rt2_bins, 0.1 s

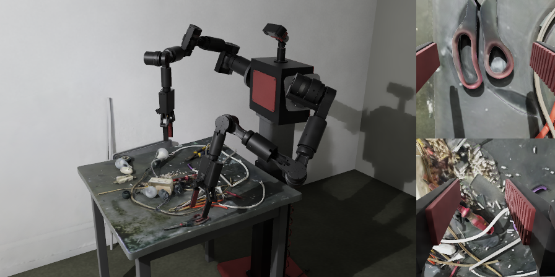R 499 -10 206, 0 0 -100, -59 -80 0, 44. L 501 427 44, 30 6 -95, 20 -98 0, 83. Camera 939 1739 850, -32 -88 -34, -94 34 0

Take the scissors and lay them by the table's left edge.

0 128 128 128 128 128 128 119 128 128 133 128 128 128 4
